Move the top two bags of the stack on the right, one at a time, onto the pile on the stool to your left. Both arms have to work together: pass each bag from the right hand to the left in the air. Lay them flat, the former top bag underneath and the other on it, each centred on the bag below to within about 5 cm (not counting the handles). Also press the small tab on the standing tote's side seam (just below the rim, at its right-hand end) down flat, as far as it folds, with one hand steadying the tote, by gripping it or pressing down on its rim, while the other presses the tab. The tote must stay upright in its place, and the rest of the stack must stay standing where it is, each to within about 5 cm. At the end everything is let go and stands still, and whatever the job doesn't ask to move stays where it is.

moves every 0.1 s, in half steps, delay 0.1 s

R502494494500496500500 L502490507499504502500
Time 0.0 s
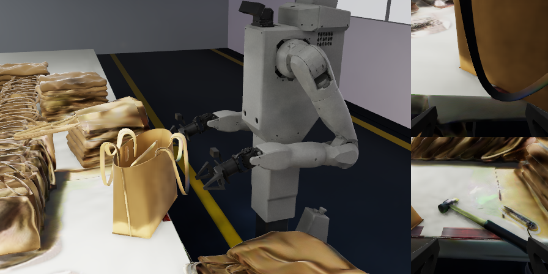C520 R450690748413535465464503593089e600681801 L492690636412536468465500594089e640681695

R504486491500492500500 L503478514499510504500
R504472482502482501487 L508460531498518506484
R505462474502474501487 L514446542497524507484
R504466482501482503494 L512460530496516505493
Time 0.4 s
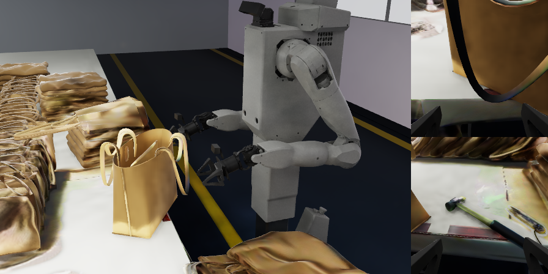C520 R451689745417536458456503590079e598681804 L492685640409533475473499596076e642680693

R505462476503478503486 L508458535496518505485
R512452464502468501486 L504444553497524507485
R512440456502460501479 L496436562497524507484
R503432463504462506487 L492438557495518507493
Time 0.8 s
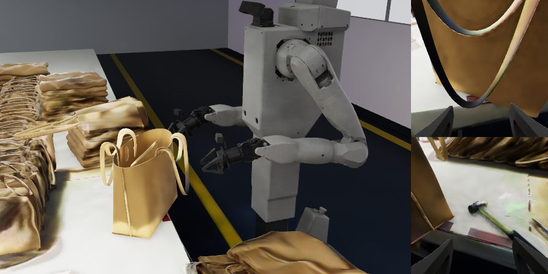C520 R453682738427537442439503579057e590681813 L493676649405529488487498599054e647678689

R507436460502460505480 L482450553498512506487
R509440459503460503487 L475452550499510504491
R507440460503462503480 L473450548499508504487
R507438458503462503487 L474446546496508505492
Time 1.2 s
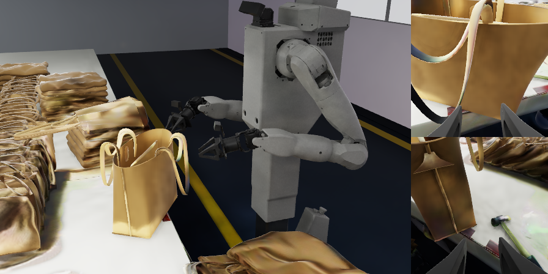C520 R454670729446536424419502559029e573681825 L490667661404527497496498600037e646679686

R508442456503462503482e389484546 L473448548496508505487
R504448455503464503489e387480539 L473450548498508506492
R498462454503472503488 L472448545498508506487
R490476453503482503495 L474448546498508506492
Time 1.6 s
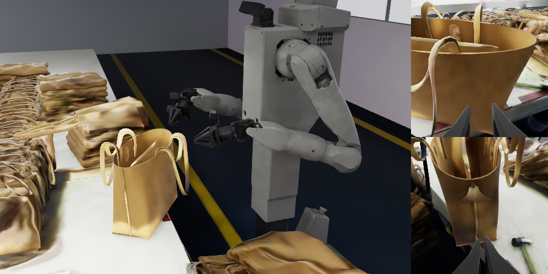C520 R456659720467537413407500535002e553679831 L485659672403524503503499600019e639682685

R493490450502490501500 L470450544498508506490
R494500455 L470454540499506504495
R492502471 L461462530499504504492
R496502483e483498500 L453468523
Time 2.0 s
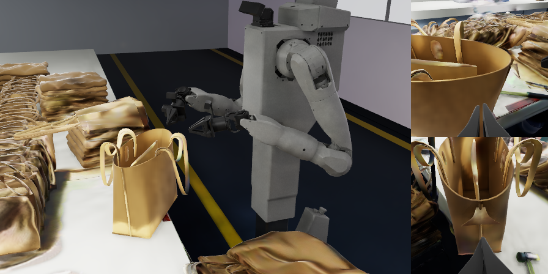C520 R455658711473537411404499529000e542679829 L479651681403523508508499600002e630685685

R500500494e489492513 L441478510
L433492502497496501500
L433496496497494501500
L441494497
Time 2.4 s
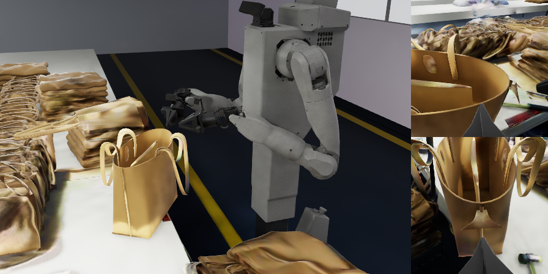C520 R455659709473538412404500529000e540679829 L468648684403521507507499600000e617689686

L454496498
L463496497497498501500
Re492490516 L471496498
Re489488519 L475498497
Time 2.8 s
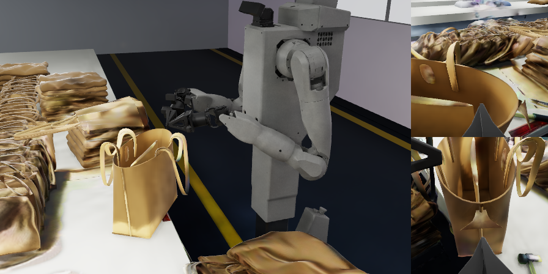C520 R454659709473538412404500530000e540678829 L459648683402521506506499600000e607690687

L479498499499498502500
L481498499
L489496500
L490496498
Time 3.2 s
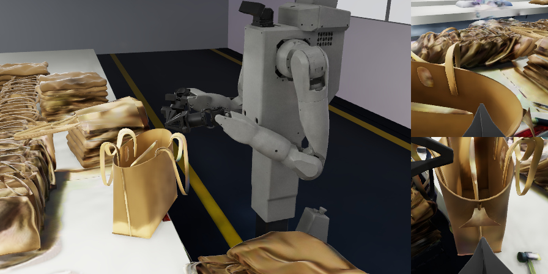C520 R454659710473539412405500530000e539677831 L456648683402521505505499600000e603690688

Re490490515 L488496498498498499500e487502484
Re489488517 L484498496e482502485
L489498500
R497500503 L495498496
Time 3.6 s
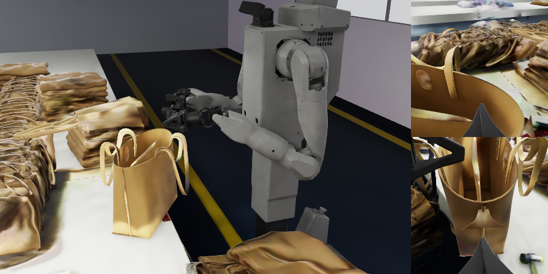C520 R455659709473538412404500529000e538676832 L453647684402521504504498600000e601690687

hold
hold
hold
hold
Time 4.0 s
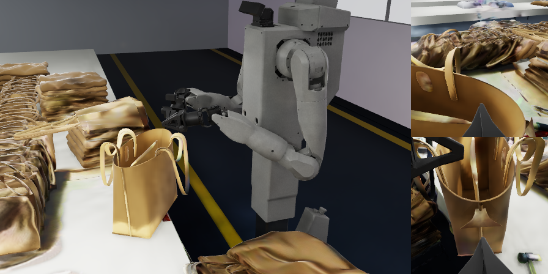C520 R454659709473538412404500529000e537676833 L453647683402521504504498600000e600690687

hold
L501504498
L501508498
L501518498
L500524500
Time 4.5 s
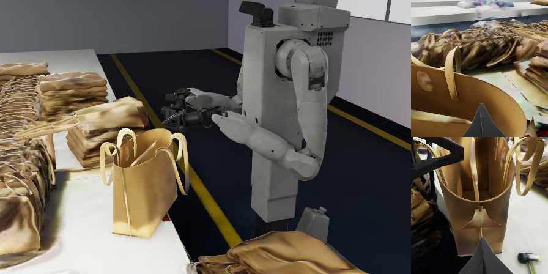C520 R454659709473538412404500530000e537676833 L452648683402520504504499600000e600690687

Re491490514 L501532498
Re487488517 L501532498
R498502499 L501528498
R496504492 L501524498
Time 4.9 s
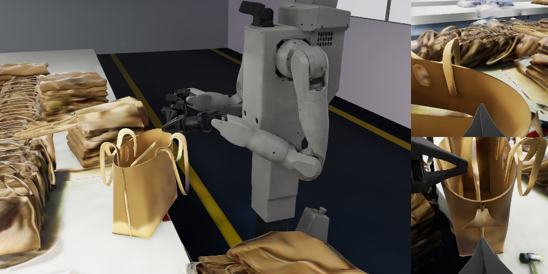C520 R455659709473538412404500529000e536675834 L452652683402520504504499600000e603690687

R496508483 L501518498
R496512477 L501520498
R493516474e483500494 L501522498
R491514473e481498495 L501520498
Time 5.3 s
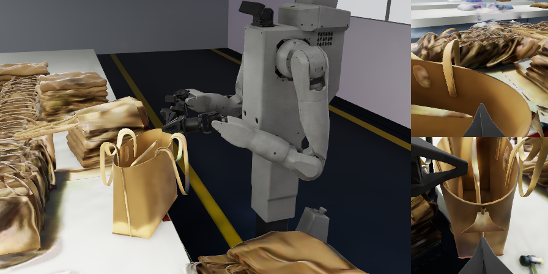C520 R454661706473538412404500529000e535675833 L452653683402518504504499600000e604690686

R492514476 L501520498e506500489
R491512479 L501522498e507500488
R492508486 L501522496
R495506485 L501520498
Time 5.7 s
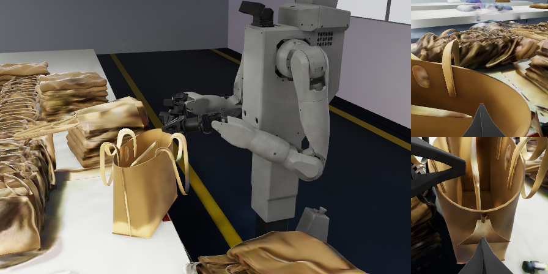C520 R453663702473538412404500529000e532676831 L452653683402518505505499600000e604690685

R496508483 L501520498
R495508485 L501520498
R497504486e485494501 L501520498
R497502486e482494502 L501520498
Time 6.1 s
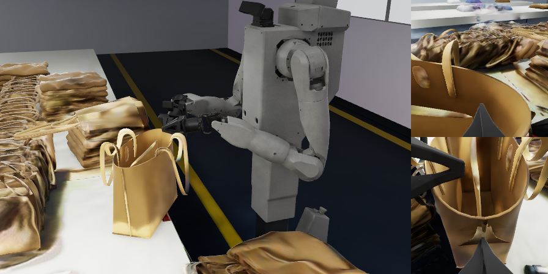C520 R452664699473538412404500529000e531676828 L452653683402517505505499600000e604690685

R497502486 L501520498
R495502490 L501520498
R496504488 L501518498
R498502489 L502518501
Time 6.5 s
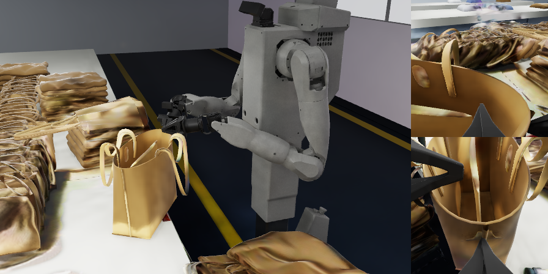C520 R451665697473539412404499529000e529676828 L452653683402518504504499600000e604690685

R500500489 L502514501
R501500492e489494507 L502512501
R503498493e491494507 L502510501
R504498495 L501510503
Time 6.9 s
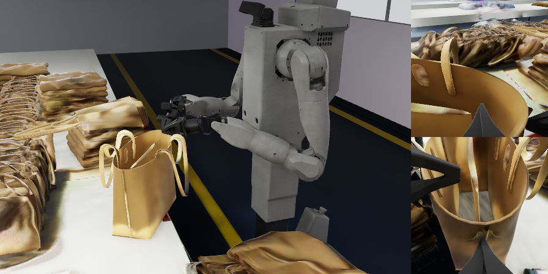C520 R451665697472539412405499530000e528676828 L452654682402519503503500600000e604690685

R503498497 L501508503
R503500497 L501508503
L501508503
L501508503
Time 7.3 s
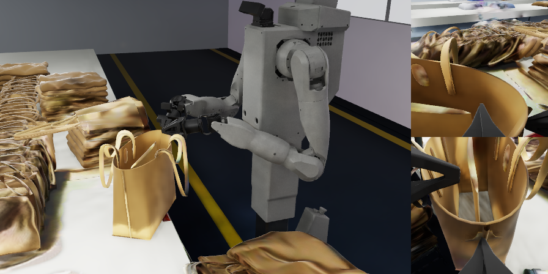C520 R450665696472539412405499530000e527676828 L452654682402519503503500600000e604690685

L501508503
R504500506 L501508503
R506498513 L501508503
R507502533 L503502503
R508504548499502497500 L503496503
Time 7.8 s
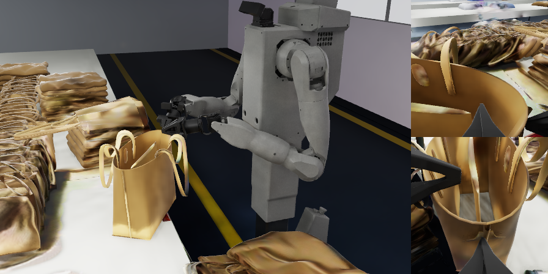C520 R451665697473537411404500529000e528675829 L452654682402519503503500600000e604690685

R505508566497506490514 L509482504
R507510571495508485507e543480555 L515468501501500503500
R509512572491512478507e553486548 L529456502501502509500
R504512574489514472500 L542450503500502511500
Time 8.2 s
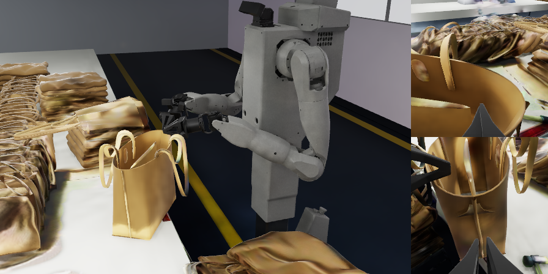C520 R451664709472535410406509533007e535673837 L454654683403522504504499600000e605690685

R500512575488518470508 L558454500501502515500
R502512569487518467507 L565464497500502517500
R505512566486516465509 L572476495499504515500
R502512567487518467506e558494517 L571478493500504513500
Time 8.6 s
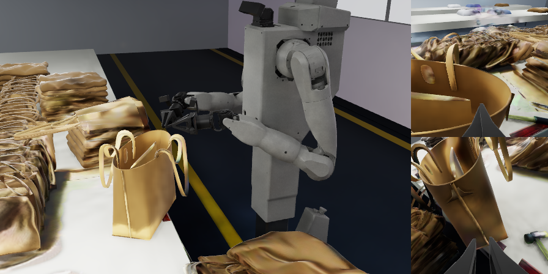C520 R450663724468531410415532541015e547673842 L465648683401515506506500600000e616689684

R499510570487518467510e552488522 L568472483495504513500
R502510569487516467507 L567470480491506514500
R499508572489518468509 L566472473489506513500
R501510566487518467507e546486519 L565474469488506510500
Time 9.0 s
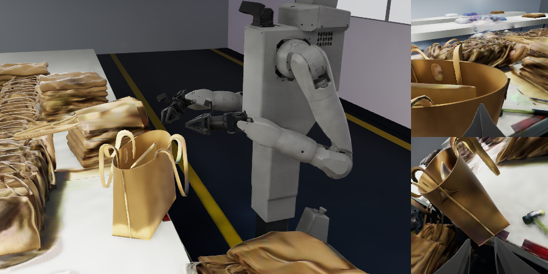C520 R449663739463529412430554547026e558672844 L478646679401509508509504600000e632684678

R504510563485516467510e539476534 L564474471486506510500
R501512571489516468507 L564472471486506510500
R493506576488518470509 L564474473488506510500
R501506566484516468506e533478525 L564476473488506510500
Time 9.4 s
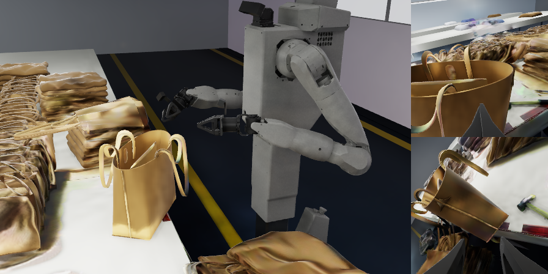C520 R448663753458527413450573547037e566670846 L491644671401505511512514598000e647677670

R501510565485516467509e526462544 L559478479485508511500
R500518573491516467507 L554478482481508510500
R493510574490518470510 L541478494477508511514
R497508565485516473507e520454548 L531476503474510514508
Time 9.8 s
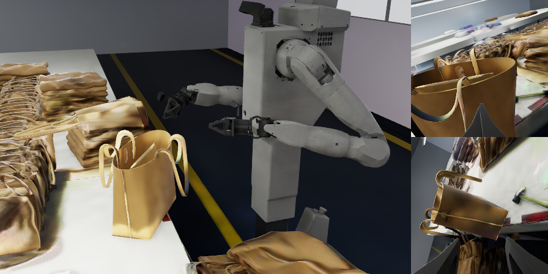C520 R447662767453526416474587541048e572665851 L501642665401502514514526595001e660667664

R495514564488514481505e515440563 L518478513469512514513
R489520575496514483500e513440563 L508476514464510516506
R480516576498516495500 L503474520463510518513
R480516563496516500500 L503474520463510518509
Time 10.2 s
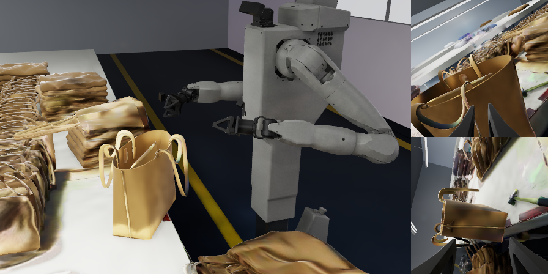C520 R445663780447524419489593535054e577658858 L505641667402499521517549585016e665661657

R483522562495516502500e521488506 L502476522466510517513
R479518567497516503500e515486510 L502476522466510517509
R478520571499516502500 L502476524464512516514
R475514567496516505500 L502476522464512516510
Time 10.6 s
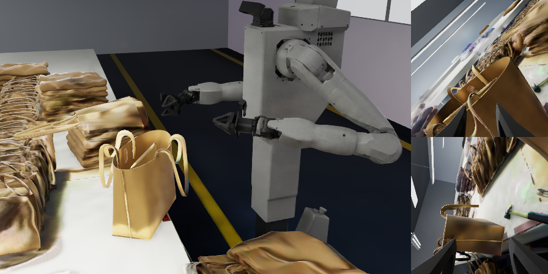C520 R440666793437519425490594532054e581657858 L505639670404496527516571569032e665659650

R476512564496516505500 L502476522464512516513
R477516566497516503500 L504478523464512516509
R475514566496516505500 L503476525464512516513
R473512567496518505500 L503476525464512516509e488496474
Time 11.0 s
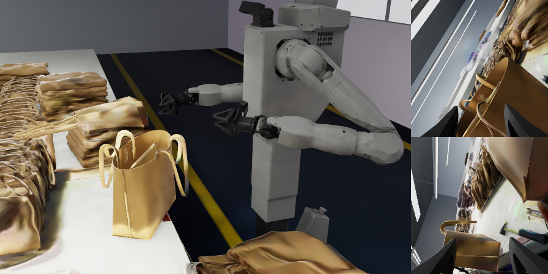C520 R436667807428513432490595529054e583659856 L506638672406497534513588546049e664657643

R475512566496518505500 L503476525464512516513e488498476
R475512566494516504500 L504476523466512517510
R475512567494516504500 L504474523466512517514
R474510563496516505500 L503476525469512514509
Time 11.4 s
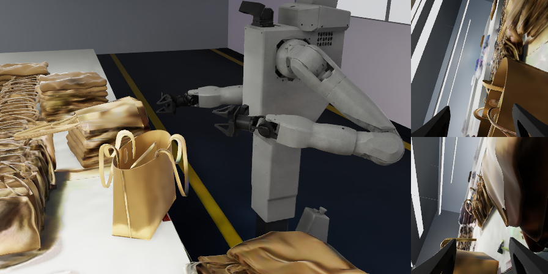C520 R430669820420507441489596526054e583662853 L506637675408499539508597521065e662655638

R483506539499510504500 L503478520481508510505
R487506529499506502500 L504480517486508508506
R488506532497506501500 L504482517489506507506
R485506535497508501500 L504482517491506507500
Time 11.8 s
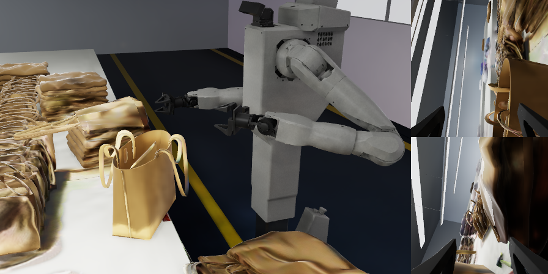C520 R427671829415503447488596525054e582663851 L506636676410501543504600507075e661654634

R488504527499508502500e493512489 L505480515493506508500
R491504518e493512489 L504484512496506505500
R492502516499504502500 L504484512497506503500
R492504516 L504484512499504504500
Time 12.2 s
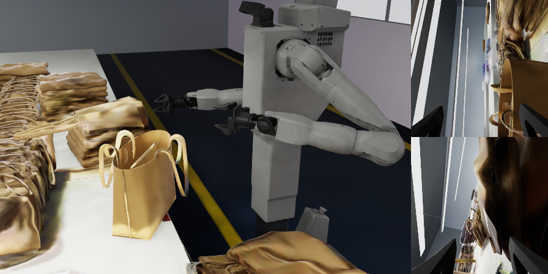C520 R425671834413501451488596524054e581665849 L506636677410501544502600502076e660653632

R494502515500504500500 L504484512498504506500
R494502515 L504486512498504506500
R493502512500502500500 L504488508
R495504509 L502494505
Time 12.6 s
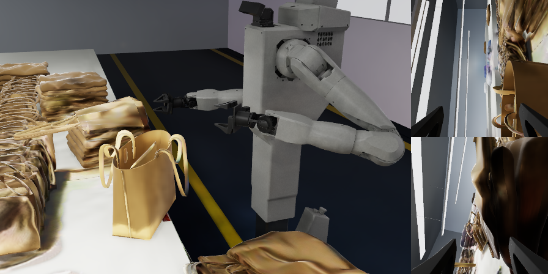C520 R424672837412500453488596524054e580666848 L506634678411500545501600501076e660653632

R496500505 L500498504
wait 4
R493502495
R488502491
R477500483
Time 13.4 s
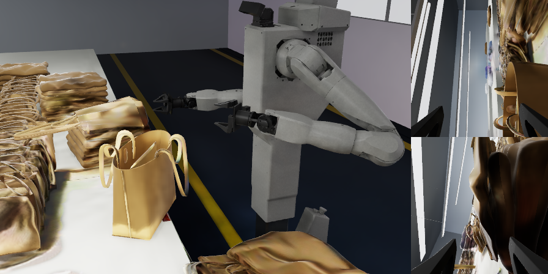C520 R424672838411500454488596523054e579666848 L506634679411500545500600501076e660653632

R469502474
R461500468
R456500469
R455498472
